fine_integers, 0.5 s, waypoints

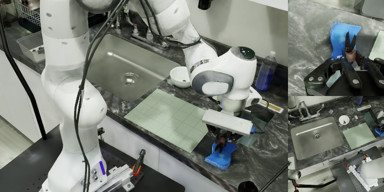R 298 -355 57, -1 0 -100, -15 99 0, 28. Camera -439 -544 830, 64 44 -63, 57 -82 1
29764,-35516,5695,2401,-31275,-47,2764

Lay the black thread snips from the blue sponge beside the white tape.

44292,-24085,6202,-245,-31374,50,0
